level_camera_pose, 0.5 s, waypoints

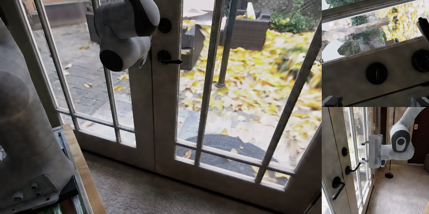R -38 244 809, 35 1 94, -27 96 9, 78. Camera 560, 0 59 81, 100 1 0
R491561452535501594473596509078

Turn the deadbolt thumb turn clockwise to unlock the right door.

R491562453536501593474596509078
